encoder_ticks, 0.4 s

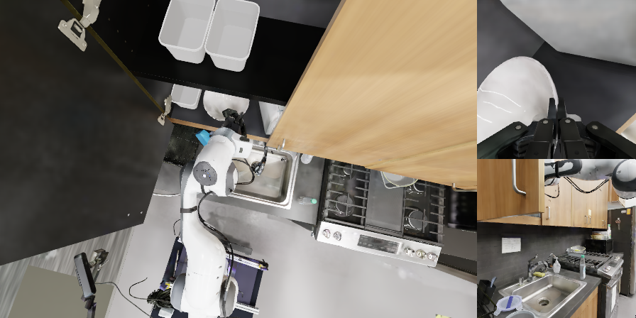R joints 18 6 -11 -78 -13 136 60, 756 69 666, 78 -6 -62, -49 -68 -54, 5. Camera 460 -4 1379, 18 5 -98, 27 -96 0
2253,2116,1923,1155,1900,3596,2736,5

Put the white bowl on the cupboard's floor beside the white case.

2250,2140,1924,1160,1903,3615,2728,0
